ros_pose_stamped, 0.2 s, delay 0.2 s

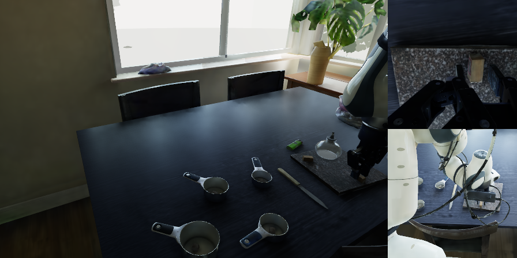R 469 -205 36, 1 0 -100, 15 99 0, 34. Camera 186 513 483, 79 -42 -45, -47 -88 0
pose: {position: {x: 0.4693, y: -0.2053, z: 0.0362}, orientation: {x: 0.073, y: 0.997, z: 0.000, w: 0.006}}
gripper: {position: 0.0344}

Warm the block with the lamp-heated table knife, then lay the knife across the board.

pose: {position: {x: 0.4992, y: -0.1547, z: 0.0684}, orientation: {x: 0.064, y: 0.998, z: 0.000, w: 0.001}}
gripper: {position: 0.0382}
